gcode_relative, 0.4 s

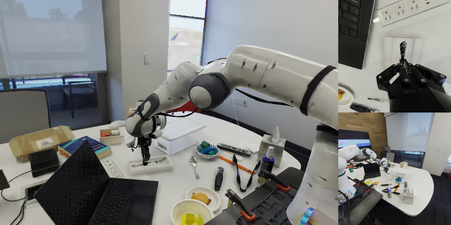R 718 105 24, 1 0 -100, 95 -33 0, 11. Camera -93 583 650, 74 -57 -34, -60 -80 4

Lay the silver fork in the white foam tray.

G91 G1 X0.4 Y0.1 Z0.8 A0.0 B0.0 C0.1 S0.5
